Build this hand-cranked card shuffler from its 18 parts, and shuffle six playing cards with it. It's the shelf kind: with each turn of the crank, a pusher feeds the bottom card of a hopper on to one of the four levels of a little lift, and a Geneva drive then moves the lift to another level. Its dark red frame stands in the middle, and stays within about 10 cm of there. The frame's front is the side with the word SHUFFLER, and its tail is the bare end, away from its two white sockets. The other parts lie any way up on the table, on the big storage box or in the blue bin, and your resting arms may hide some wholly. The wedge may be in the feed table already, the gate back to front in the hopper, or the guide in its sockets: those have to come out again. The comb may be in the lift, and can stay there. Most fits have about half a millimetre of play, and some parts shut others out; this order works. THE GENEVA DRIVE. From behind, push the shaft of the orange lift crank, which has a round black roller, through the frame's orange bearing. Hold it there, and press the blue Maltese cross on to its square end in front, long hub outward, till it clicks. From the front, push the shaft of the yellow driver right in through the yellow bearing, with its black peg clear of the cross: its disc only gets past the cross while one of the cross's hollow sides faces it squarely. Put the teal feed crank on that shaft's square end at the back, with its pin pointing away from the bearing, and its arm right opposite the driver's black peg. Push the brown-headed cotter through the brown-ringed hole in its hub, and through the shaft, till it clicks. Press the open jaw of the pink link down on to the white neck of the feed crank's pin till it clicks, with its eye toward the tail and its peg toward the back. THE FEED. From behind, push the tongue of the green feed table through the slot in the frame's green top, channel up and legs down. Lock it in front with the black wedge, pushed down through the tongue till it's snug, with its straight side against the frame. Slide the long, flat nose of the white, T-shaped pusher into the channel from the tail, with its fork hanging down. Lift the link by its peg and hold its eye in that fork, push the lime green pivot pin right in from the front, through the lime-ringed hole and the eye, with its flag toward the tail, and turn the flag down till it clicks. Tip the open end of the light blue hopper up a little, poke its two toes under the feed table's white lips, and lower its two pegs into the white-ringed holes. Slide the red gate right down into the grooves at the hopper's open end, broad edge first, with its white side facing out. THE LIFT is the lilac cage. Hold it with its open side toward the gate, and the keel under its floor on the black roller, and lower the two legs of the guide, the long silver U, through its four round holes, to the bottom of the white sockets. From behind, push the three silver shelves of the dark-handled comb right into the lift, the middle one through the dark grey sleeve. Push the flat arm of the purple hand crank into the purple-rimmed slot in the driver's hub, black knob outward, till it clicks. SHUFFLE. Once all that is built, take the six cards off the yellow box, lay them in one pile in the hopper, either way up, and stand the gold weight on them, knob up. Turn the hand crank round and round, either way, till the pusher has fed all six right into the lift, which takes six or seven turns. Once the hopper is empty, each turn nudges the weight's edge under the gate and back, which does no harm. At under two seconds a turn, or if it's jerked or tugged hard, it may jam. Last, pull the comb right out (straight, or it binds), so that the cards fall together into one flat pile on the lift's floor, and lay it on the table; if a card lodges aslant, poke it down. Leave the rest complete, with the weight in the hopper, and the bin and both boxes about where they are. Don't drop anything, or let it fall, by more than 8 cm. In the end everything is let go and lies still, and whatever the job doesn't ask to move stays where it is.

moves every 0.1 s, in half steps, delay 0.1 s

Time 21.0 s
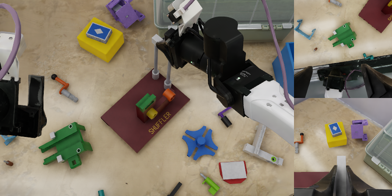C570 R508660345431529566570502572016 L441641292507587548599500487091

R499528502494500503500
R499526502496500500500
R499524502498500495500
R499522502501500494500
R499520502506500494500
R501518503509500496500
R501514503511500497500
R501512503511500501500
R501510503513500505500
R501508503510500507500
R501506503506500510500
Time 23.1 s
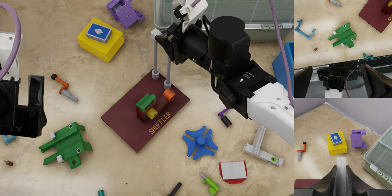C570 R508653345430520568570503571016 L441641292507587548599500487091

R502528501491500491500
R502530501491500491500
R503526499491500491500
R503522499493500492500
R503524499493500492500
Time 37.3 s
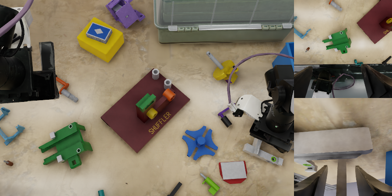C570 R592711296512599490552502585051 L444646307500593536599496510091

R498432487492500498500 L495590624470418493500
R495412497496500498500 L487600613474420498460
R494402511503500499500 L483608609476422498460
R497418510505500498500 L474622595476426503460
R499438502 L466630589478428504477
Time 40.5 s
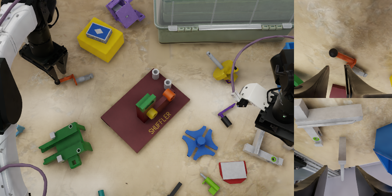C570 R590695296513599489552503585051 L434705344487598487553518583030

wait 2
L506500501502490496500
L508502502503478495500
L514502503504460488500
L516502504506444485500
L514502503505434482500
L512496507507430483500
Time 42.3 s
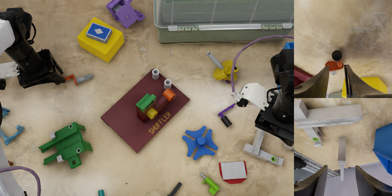C570 R590695297513599490552502585051 L436709342520597486462520590030

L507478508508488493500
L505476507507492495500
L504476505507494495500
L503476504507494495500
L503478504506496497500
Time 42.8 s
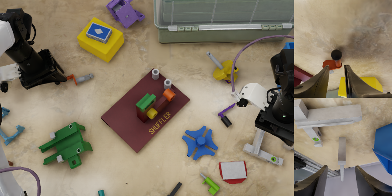C570 R590695297513599490552502585051 L437709342522597488458521588030

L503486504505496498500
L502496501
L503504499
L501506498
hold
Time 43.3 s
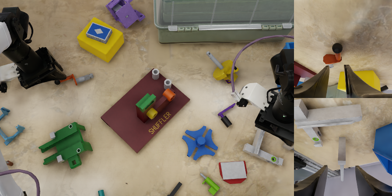C570 R590695297513599490552502585051 L437706343523597491456519588030

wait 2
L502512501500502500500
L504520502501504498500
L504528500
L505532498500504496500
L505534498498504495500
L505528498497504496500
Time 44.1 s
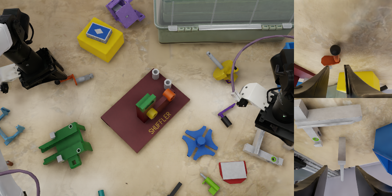C570 R590695297513599490552502585051 L438708343524597493456517588030

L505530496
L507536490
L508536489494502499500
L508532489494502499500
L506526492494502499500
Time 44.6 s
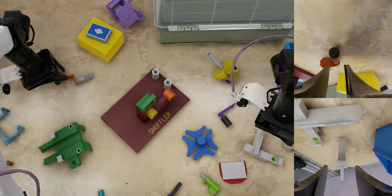C570 R590695297513599490552502585051 L438709344525597494456516588030

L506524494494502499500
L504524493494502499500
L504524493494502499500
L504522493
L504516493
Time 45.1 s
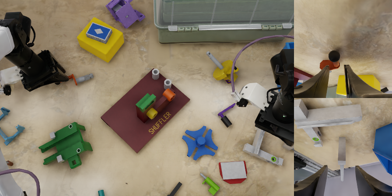C570 R590695297513599490552502585051 L438711343525597493456517588030

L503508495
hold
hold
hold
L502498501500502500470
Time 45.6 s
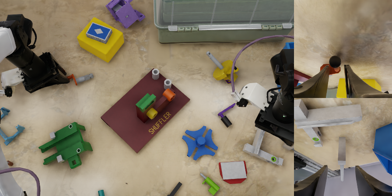C570 R590695297513599490552502585051 L438713343525596492456519588030

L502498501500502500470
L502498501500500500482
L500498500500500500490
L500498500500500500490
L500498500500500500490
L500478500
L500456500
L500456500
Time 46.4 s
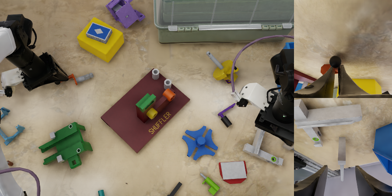C570 R590695297513599490552502585051 L438713343525596491456519588010

L499460502
L500468500
L500470500
L501470503
L500470504
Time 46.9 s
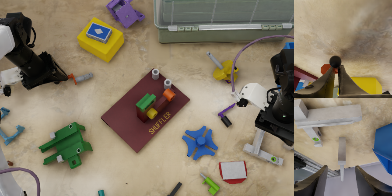C570 R590695297513599490552502585051 L438711342526596489456521587010

L499472506
L501474507
L499480506
L501490503
hold
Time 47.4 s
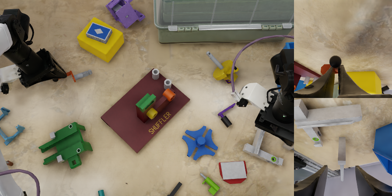C570 R590695297513599490552502585051 L438707343525596492456519588010

L500506500
L500506500
L500506500
L500506500
L500506500
L500506500
L500504500
L500504500
L500504500
L500504500
L500504500
L500504500
L500504500
L500504500
R502486492496500498500 L501492498
R504472484491500495500 L504482497497502501490
R500450487489500494500 L520452504501516498490
R496432491492500494500 L536424508502528496490
R474432506498500499500 L574412528517558493490
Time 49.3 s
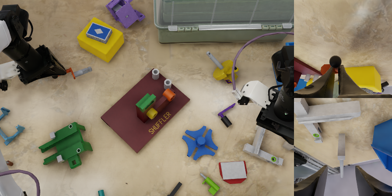C570 R590691297514598489552502586051 L439702345525597493459517589010

R456438515503502506500 L604416539528582490490
R414456543517498523538 L632446532533600488490
R378472567529494538538 L647472522533608488490
R348488585539486550527 L656500506535606489490
R334496599545480556500 L658514505540602489490
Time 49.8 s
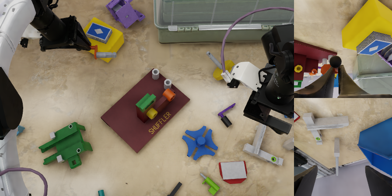C570 R579680306506600500547497588089 L462688355529596502509495599010

R326502602548472559500 L643526495537588490490
R318502603549466560500 L630526499537576490490
R312502590551458561500 L599526501532556490490
R309508577549450560500 L577522505528542490490
R328526542541448551500 L559520504524530490490
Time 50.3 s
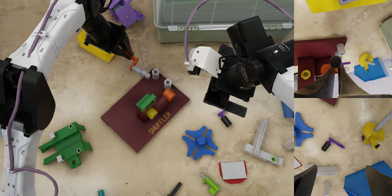C570 R548680321474593524530484594089 L488692351534594501555479581010

R347536518536446542500 L550524500520524492490
R390534503529456531500 L548528487514518494490
R422530497521468525500 L549520481512516495490
R452512504515480519500 L545508479512512495490
R468502505512488516500 L539492482513506493490
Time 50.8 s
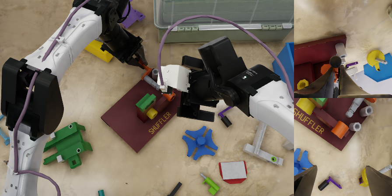C570 R528688322452583527511475596089 L497699346536593499565475572010

R475498505510490512500 L528482490513502493490
R480500499507492508500 L519470499513500493490
R482502495505492507500 L514458512515498492490
R483504493503492506500 L512460511514498491490
R488502493502492505500 L513462509513498493490
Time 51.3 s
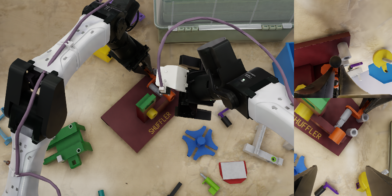C570 R526688323448581529510472596089 L500702343535594498568476569010

R492496498502496505500 L511464508513498493490
R495494502 L511464508513498493490
R497496501 L511466508513498493490
L511466508510498494490
L510474507507500495490
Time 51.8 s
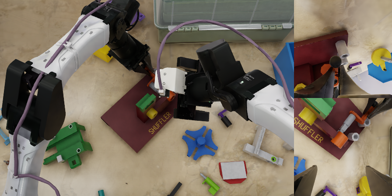C570 R524688323445579528508472596089 L501700343535594501568474569010

R503498499 L510476507504498493490
L510478507504498493490
L508478506504498493490
L508480506504500493490
L508484506502500492490
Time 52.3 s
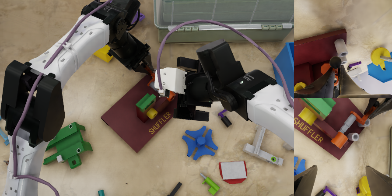C570 R524688323445579528508472596089 L501699343535594503568473568011

L506490506501500494490
L505498503
L504500502
hold
hold
